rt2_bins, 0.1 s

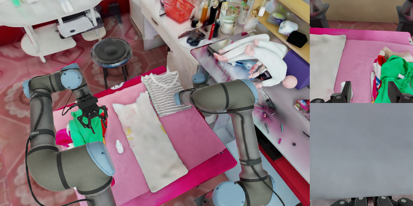R 612 -626 64, -15 -16 -98, -99 -3 15, 11. L 518 65 460, -71 -6 -71, -8 100 0, 55. Camera -106 75 1469, 52 -25 -81, -44 -90 0

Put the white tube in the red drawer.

0 128 128 129 128 128 128 255 128 128 128 128 128 128 95
